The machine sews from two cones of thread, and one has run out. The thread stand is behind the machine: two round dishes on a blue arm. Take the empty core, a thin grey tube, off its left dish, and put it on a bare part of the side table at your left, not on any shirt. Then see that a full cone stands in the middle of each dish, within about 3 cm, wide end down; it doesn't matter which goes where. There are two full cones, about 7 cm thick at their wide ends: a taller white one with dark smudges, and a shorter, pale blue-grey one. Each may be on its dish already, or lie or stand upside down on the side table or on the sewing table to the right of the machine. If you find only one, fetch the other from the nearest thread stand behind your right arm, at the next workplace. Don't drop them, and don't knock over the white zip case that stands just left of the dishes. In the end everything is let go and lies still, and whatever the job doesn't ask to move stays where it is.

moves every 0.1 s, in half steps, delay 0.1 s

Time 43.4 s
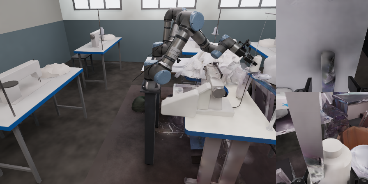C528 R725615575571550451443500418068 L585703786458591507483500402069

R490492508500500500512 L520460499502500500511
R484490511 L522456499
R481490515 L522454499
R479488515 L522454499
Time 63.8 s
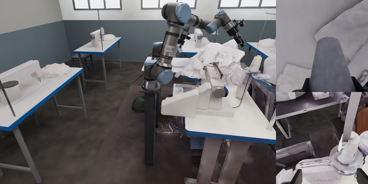C528 R707587604564572472455506411087 L630653849467594488525496403068

R495482522506494506500 L518472457501496484490
R493482520506496506500 L518474459501496484490
R493482520506496506500 L518474459503496486490
R493480520504496506500 L518476459503496486490
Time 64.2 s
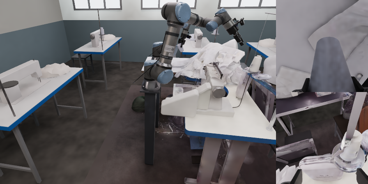C528 R706585606563574475456506410087 L632650844473596488526495404068

R493480522504496506500 L518476457503496486490
R493480522504496506500 L518476457501496486490
R493482522504496506500 L518476457501496486490
R493482522504496508500 L518476457501496484490
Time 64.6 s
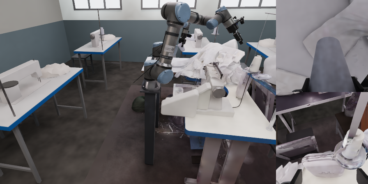C528 R705583608561576477458507410087 L634648839479597488527494404068

R495482522506494508500 L518476457501496484490
R495482522506496508500 L518476457503496484490
R495482522506496506500 L516476457503496486490
R493482522504496506500 L518478457503496486490
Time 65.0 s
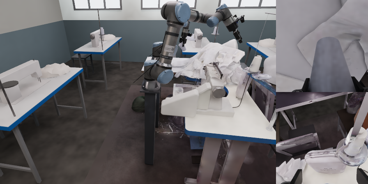C528 R704581611559578480459508409087 L637645833486598488529493404068

R493482522504496506500 L518478455501496486490
R493482522504496506500 L518478455501496486490
R493482522504494508500 L518478455501498484490
R493482522504494508500 L518478455501498484490
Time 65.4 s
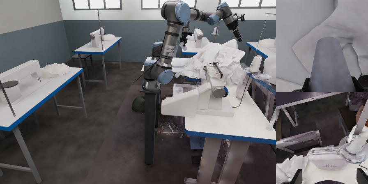C528 R704579614557580482461508408087 L639643828492599489530492405068

R493484522504494508500 L518478455501498484490
R493484522504496508500 L518480455501498486490
R493486522504496508500 L518480455501496486490
R493486522504496508500 L518480455503496486490
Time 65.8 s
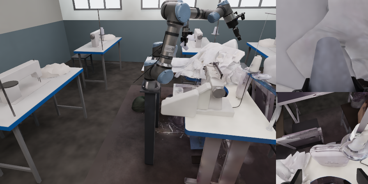C528 R703577616555582485462508408087 L641641822498599489530490405068

R493488524504496506500 L518480455503496484490
R493488524504496506500 L518480455503498484490
R493488524504496506500 L518480455501498484490
R493486522504496508500 L518480455501498484490
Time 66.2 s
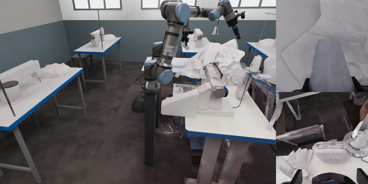C528 R702576618553584487463509407087 L642640818504599490531489405068

R491486522504496508500 L518482455501498484490
R491486522504496508500 L518482455501498486490
R491488522504494508500 L516482455501498486490
R491488522502494508500 L516482455501498486490
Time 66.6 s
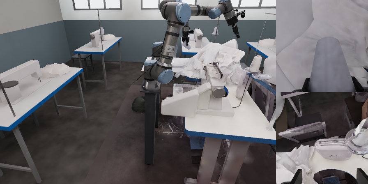C528 R701574621551586489464509407087 L644638812510599490531487406068

R491488522502494508500 L516482453501498484490
R491488522502494508500 L518482453501498484490
R491488522502496508500 L518484453501498484490
R491488522504496508500 L518484453501498484490
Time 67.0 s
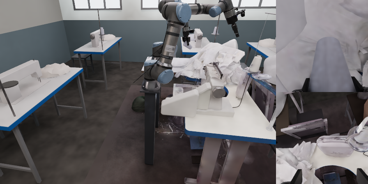C528 R700573623548587491466509406087 L646636807516598490531486406068

R491488522504496508500 L518484453501498484490
R491490522504496508500 L518484455501498484490
R491490522502494508500 L518484455501498486490
R491492522502494508500 L518484455501498486490
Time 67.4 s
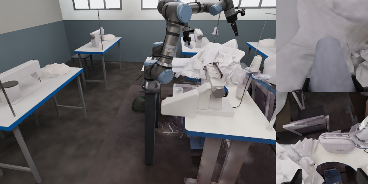C528 R699571625545589493467510406087 L648635802522597491530484406068

R491492522502494508500 L516484453501498486490
R491492522502494508500 L516484453501498484490
R491492522502494508500 L516484453501498484490
R491492520502496508500 L518484453501498484490
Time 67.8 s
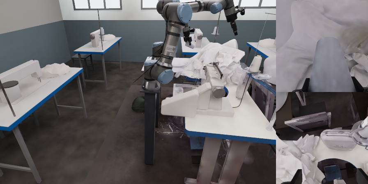C528 R698570628543590495469509405087 L650633796528596491530483406068

R489492521502496508500 L518484453501498484490
R489492521502496508500 L518484453501498484490
R489494521502496508500 L516484453501498484490
R491496520502494508500 L516486453501498484490
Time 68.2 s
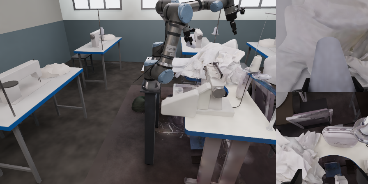C528 R697569630540592497470509405087 L652631791534594492530481406068

R491496520500494510500 L516486453499498484490
R491498518500494510500 L516486453499500484490
R489498519500494510500 L518486451499500484490
R489498519500494510500 L518486451499500484490
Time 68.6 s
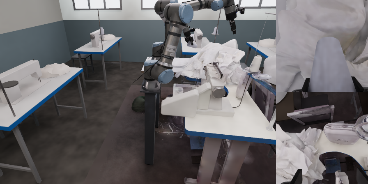C528 R695569632536593498472509404087 L654630785540591492529479407068

R489498519500496508500 L518486451501500484490
R491498518502496508500 L516486453501498486490
R491498518500496508500 L516486453501498486490
R491500516500496508500 L516486453499498486490
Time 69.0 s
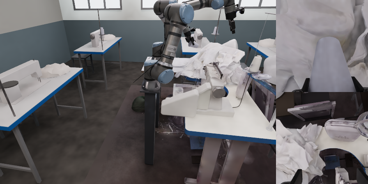C528 R694568634533594499474508404087 L656629779547588492528477407068

R491500516500496508500 L516486453499500484490
R489502517500494510500 L516486453499500484490
R489502517500494510500 L516486451499500484490
R489502517500494510500 L516486451499500484490
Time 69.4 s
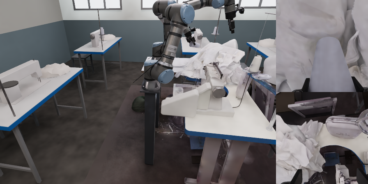C528 R693568636530595499475507403087 L658627774551586492527475407068

R491502514500496510500 L516486451499500484490
R491502514500496508500 L516486453499500486490
R491504514500496508500 L516486453499500486490
R491504512500496508500 L516484453499500486490
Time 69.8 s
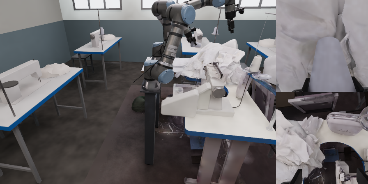C528 R692569638526597500477506403087 L660626768557582492525473407068

R491506512498496508500 L516484451497500486490
R491506512498496508500 L516484451497500484490
R491506512498496508500 L514484451497502484490
R490506510498496508500 L514486451497502484490
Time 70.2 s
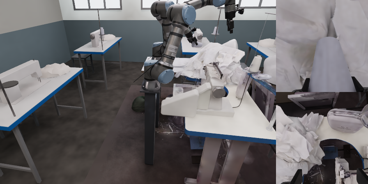C528 R691569639523597500478505403087 L661625763561579491524471407068

R490506510500496508500 L514486451497502486490
R492506510500496508500 L514486453499500486490
R492506510500496508500 L514486453497500486490
R492506508500496508500 L514484453497502486490
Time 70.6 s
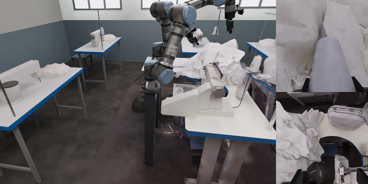C528 R689570640519598500479504402087 L663623757566574490521469407068

R492506508498498508500 L514484451497502486490
R492506508498498506500 L516484451497502486490
R494506506498498506500 L516484451497502486490
R494506508498498506500 L514484451495502486490
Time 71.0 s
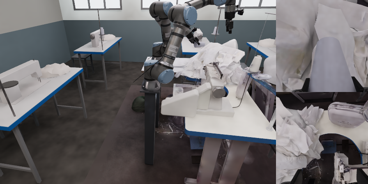C528 R689571640517599500480503402087 L665622752570571489519467408068

R494508508498498506500 L514484451495502486490
R492508508500496506500 L514484453495502488490
R492508506500496506500 L514484453495502488490
R492506506500496506500 L514482451495504488490
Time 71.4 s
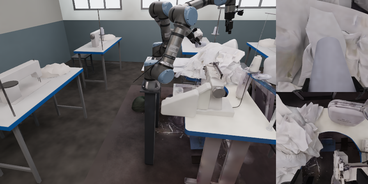C528 R688571641514599499481502402087 L666620746573567487517464408068

R494506506498498506500 L514484451495504488490
R494506506498498506500 L514484451495504488490
R494506506498498506500 L512484451495504488490
R494506506498498506500 L512484451495504488490
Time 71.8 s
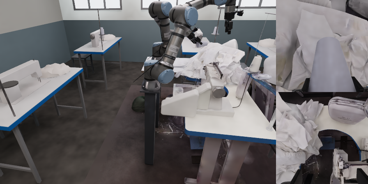C528 R687572642512599499482501402087 L668618741576563485513462409068

R494506506500498506500 L512484451493504488490
R494506504 L512486455496504490490
R496504504 L512486455494504490490
R498504502 L512486455494504490490
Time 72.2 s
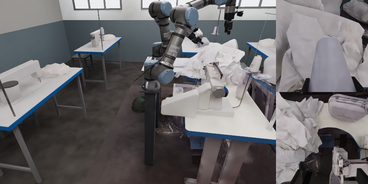C528 R686573642510600499483500402087 L669616735579559482510459409068

L512484453494504490490
L512484451494504490490
L512484451494506490490
L510484451494506490490
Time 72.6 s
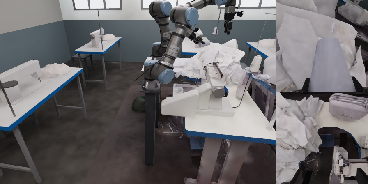C528 R686573642509600499483501401087 L671615730581556480507457410068

L510484451494506490490
L508486458494504492490
L508486458494506492490
L508488456494506492490
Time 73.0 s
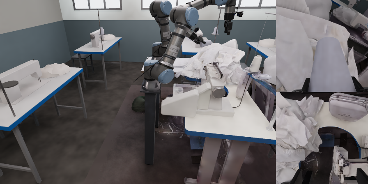C528 R686573642509600499483501401087 L672613724582552476503454411068

L508488454494506492490
L508486452494506492490
L508486450494506492490
L510486449492508492490
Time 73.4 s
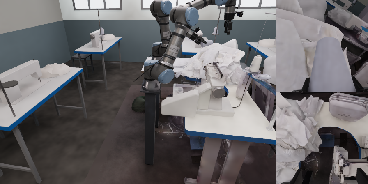C528 R686573642509600499483501401087 L673611719583548473499452412068

L510486449492508492490
L508488458494506492490
L508488458494506492490
L506486458494506492490
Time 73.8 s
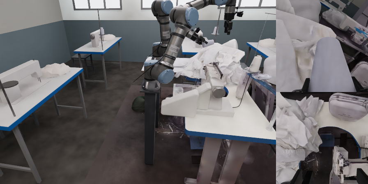C528 R686573642509600499483501401087 L674610714584545469496449414068

L506486456494508492490
L506486452494508494490
L508486452494508494490
L508484450492508492490
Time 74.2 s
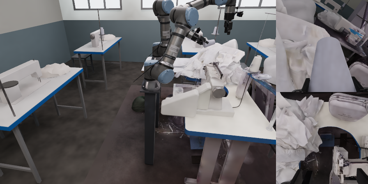C528 R686573642509600499483501401087 L675609708584542466492447415068

L508484450492508492490
L506486458494506494490
L506486460494506494490
L506486458494508494490
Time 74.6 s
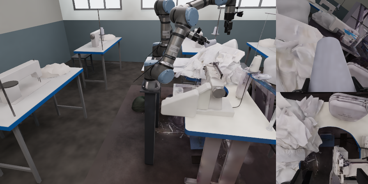C528 R686573642509600499483501401087 L676608703584539462488445417068

L508486456494508492490
L508486454494508492490
L508486452492508492490
L508486450492508492490
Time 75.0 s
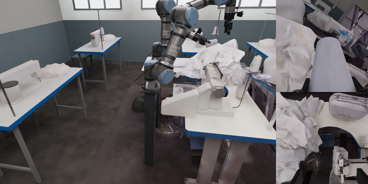C528 R686573642509600499483501401087 L676606698584536459484443419068

L506486450492510492490
L504488462494508494490
L504488462494508494490
L506488460494508494490
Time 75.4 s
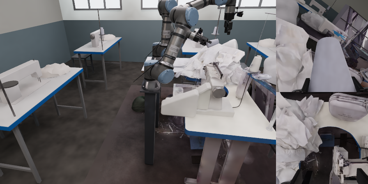C528 R686573642509600499483501401087 L677605692583532455480441422068

L506488456494508492490
L508486454494508492490
L508486452494508492490
L508486452492508492490
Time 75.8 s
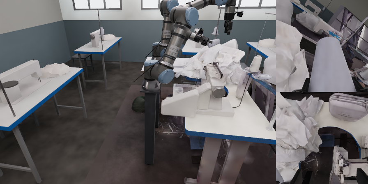C528 R686573642509600499483501401087 L678604687582529451476440424068

L508486452492508492490
L508488452492508492490
L508488452492510490490
L508488452492510490490
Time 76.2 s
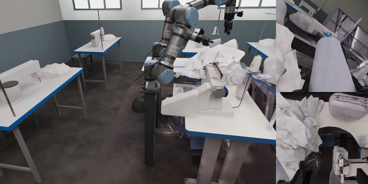C528 R686573642509600499483501401087 L679602682582524448472438427068

L508488452492510490490
L508488450492510490490
L508488450492510490490
L506488454494508492490
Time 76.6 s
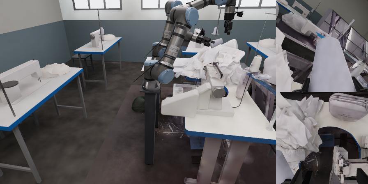C528 R686573642509600499483501401087 L680601676580519444466437430068

L506488454492508490490
L508488454492508490490
L508488452492508490490
L508488452492508490490
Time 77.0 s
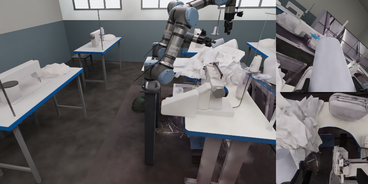C528 R686573642509600499483501401087 L680600670579515440462436434068

L508488452492508490490
L508488450491508488490
L508490456492508490490
L508490456491508488490
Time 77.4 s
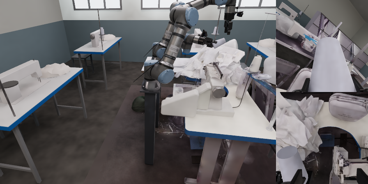C528 R686573642509600499483501401087 L681598664577509437456435438068

L508490456489508488490
L508490454489508488490
L508490452489510486490
L508490452489510486490
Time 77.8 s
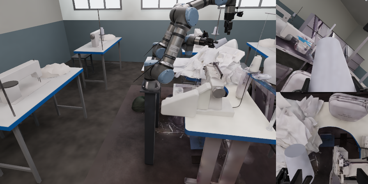C528 R686573642509600499483501401087 L682598659575503434452435441068

L508490452489510486490
L506492460491508488490
L504492462489508488490
L504492464490506490490
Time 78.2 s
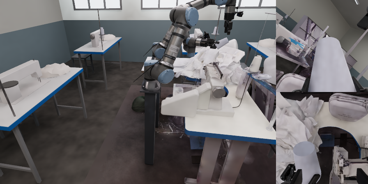C528 R686573642509600499483501401087 L683597654573497431446435446068

L504492464489506488490
L502492466490506490490
L502492468492506490490
L503494470492506490490
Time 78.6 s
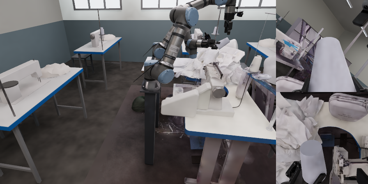C528 R686573642509600499483501401087 L683596649570490430441436451068

L503494474494506490490
L503494476494504492490
L503494478494504492490
L501496482494504494490
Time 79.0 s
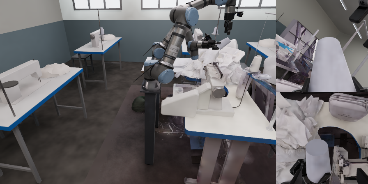C528 R686573642509600499483501401087 L684595646568486428438436454068

L501496484496504494490
L501496484496502494490
L501496486496502494490
L501496486496502494490
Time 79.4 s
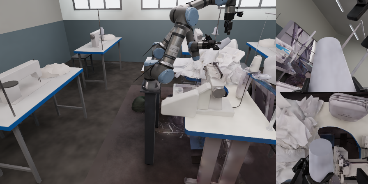C528 R686573642509600499483501401087 L684595644567483428436437456068

L501496488496502496490
L501496488496502496490
L500496490
L500496490496502496490
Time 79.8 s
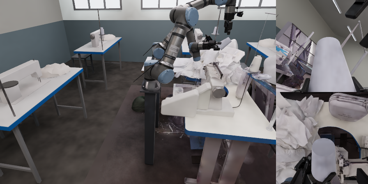C528 R686573642509600499483501401087 L684595642566480428435438457068

L500498492
L500498492496502496490
L502498492
L502496490496502496490
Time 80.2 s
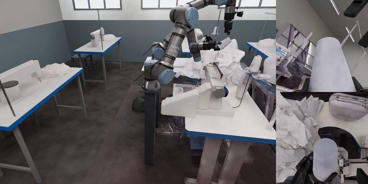C528 R686573642509600499483501401087 L684595642565479427434438459068

L502496490
L502496490498502496490
L500496492498502496490
L500498492
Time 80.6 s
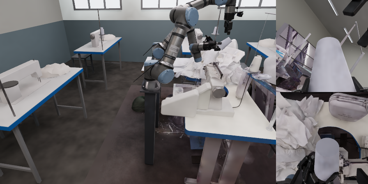C528 R686573642509600499483501401087 L684594641565477427432438460068

L500498494
L500498496
hold
hold
